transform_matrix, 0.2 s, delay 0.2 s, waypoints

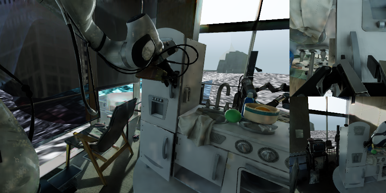R 590 -142 161, 68 -17 -71, 25 97 0, 43. Camera -73 -353 266, 86 46 -24, 48 -88 3
matrix: -0.685 0.250 0.684 0.590 0.178 0.968 -0.175 -0.142 -0.706 0.002 -0.708 0.161; gripper: 0.043

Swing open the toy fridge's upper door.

matrix: -0.680 0.249 0.689 0.589 0.180 0.968 -0.173 -0.143 -0.711 0.006 -0.704 0.161; gripper: 0.000
